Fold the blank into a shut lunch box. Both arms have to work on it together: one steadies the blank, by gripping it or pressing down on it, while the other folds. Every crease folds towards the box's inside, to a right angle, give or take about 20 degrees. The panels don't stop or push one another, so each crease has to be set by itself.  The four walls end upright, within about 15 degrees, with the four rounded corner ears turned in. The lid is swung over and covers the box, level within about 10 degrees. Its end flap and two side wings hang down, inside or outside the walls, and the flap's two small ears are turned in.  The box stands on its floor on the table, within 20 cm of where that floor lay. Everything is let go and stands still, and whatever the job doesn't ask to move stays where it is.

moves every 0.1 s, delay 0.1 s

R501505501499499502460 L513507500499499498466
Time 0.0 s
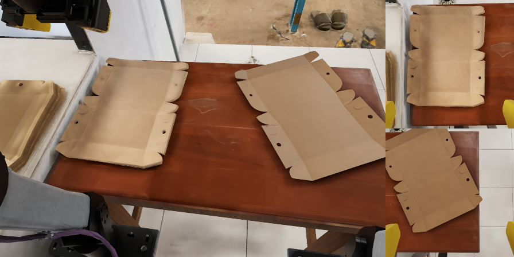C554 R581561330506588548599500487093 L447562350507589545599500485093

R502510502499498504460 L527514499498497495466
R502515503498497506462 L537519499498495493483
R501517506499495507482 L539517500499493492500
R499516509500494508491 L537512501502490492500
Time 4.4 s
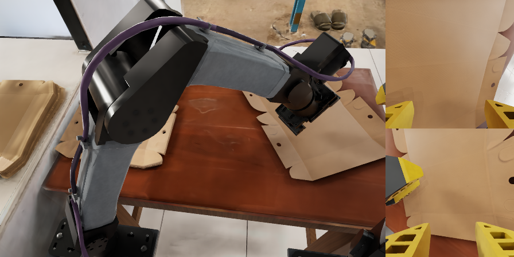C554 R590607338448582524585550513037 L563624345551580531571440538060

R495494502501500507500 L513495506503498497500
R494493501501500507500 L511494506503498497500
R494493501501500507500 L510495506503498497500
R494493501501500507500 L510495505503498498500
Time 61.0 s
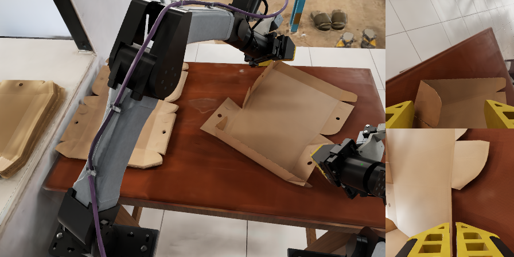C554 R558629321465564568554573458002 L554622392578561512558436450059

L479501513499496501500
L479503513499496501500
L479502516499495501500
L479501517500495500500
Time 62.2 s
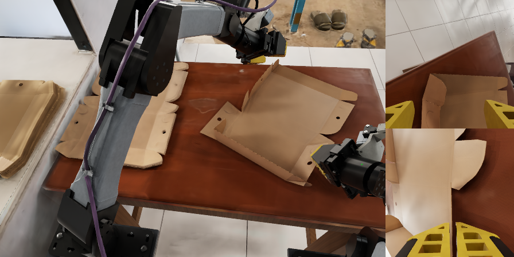C554 R558629321465564568554573458002 L548621395577562514561435454059

L489500512501497500500
L490500511
L493500508
L497500504
hold
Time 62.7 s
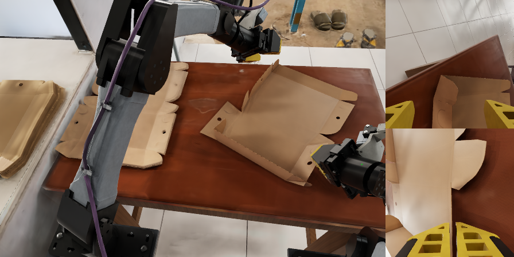C554 R558629321465564568554573458002 L545621397577562516562435455059

hold
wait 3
L489499493498503501500
L476497484496506502500
L469497480494507502500
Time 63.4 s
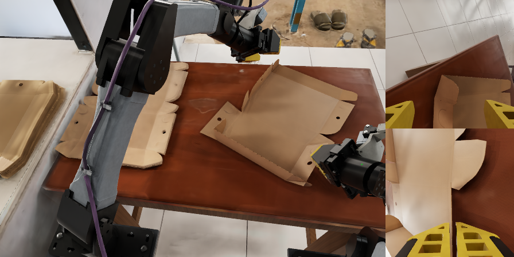C554 R558629321465564568554573458002 L544621395577563514561436454059

L462495476492508503500
L461496473491509503500
L466500470490510503500
L467503465488511503500
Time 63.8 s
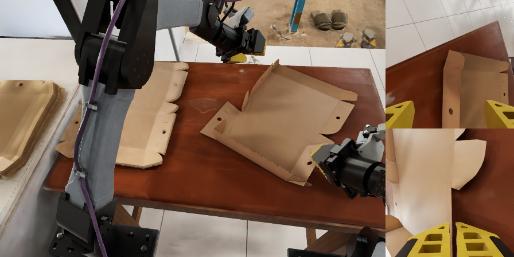C554 R558629321465564568554573458002 L532618391575565507561435454059

L466504461487512503500
L469505462487511503500
R501500500500500501499 L468504460487511503500
R501499500 L468504457487511503500
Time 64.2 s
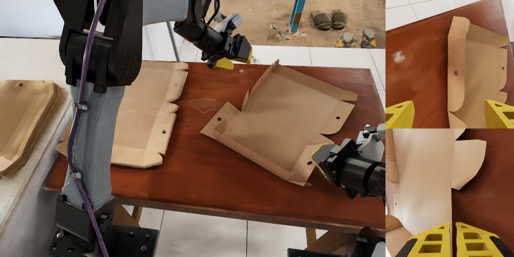C554 R558629321465564568554573458002 L523618384573568496559433454059

R501498499501500502499 L473504459487510502500
R501498499 L472505456486510502500
R501497499501500503499 L472506454486510502500
R501497500 L475505456486509502500
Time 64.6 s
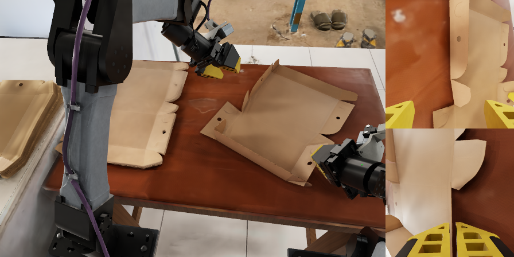C554 R558629321465564568553574459002 L515620375570569485557432454059

R501497500 L475504455486510502500
R501497500 L476504455486510502500
R501497501 L477504455486509502500
R501497501 L483508459488506501500
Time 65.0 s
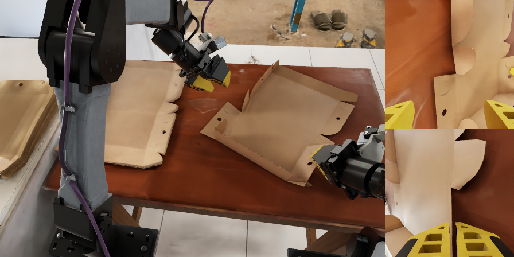C554 R558629321464564568553574458002 L508622365567570474555430454059

R501497501 L489510465490504501500
R500497501 L494510471492502500500
R500497502 L497508479494501500500
R500497502 L501507485496501499500
